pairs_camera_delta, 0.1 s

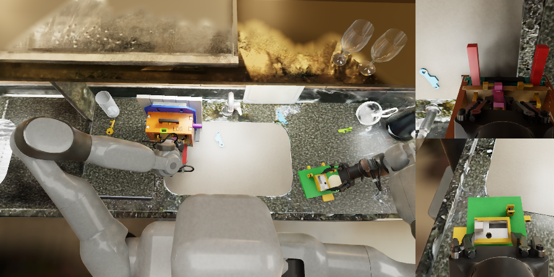R 472 175 1142, -50 39 78, -20 -92 33, 65. L -135 8 1159, 1 -19 98, -100 -5 0, 20. Camera 1217, 1 -33 -94

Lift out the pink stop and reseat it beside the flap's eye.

R: position x=+0 y=+0 z=+0 rotation rx=-0.1 ry=+0.1 rz=+0.0 grip=-13 | L: position x=+0 y=-1 z=-4 rotation rx=+0.1 ry=+0.0 rz=+0.0 grip=-13
